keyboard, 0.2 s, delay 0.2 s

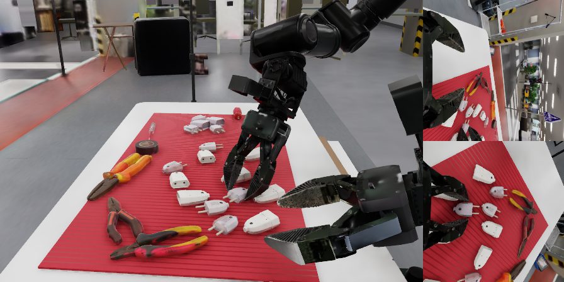R 54 378 691, -39 85 -34, -66 -1 75, 44. L 66 269 414, -88 37 30, 32 0 95, 86. Camera 395, 0 36 93, 100 0 0

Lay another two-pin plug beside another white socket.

R> a3 r22 w14 L> x1
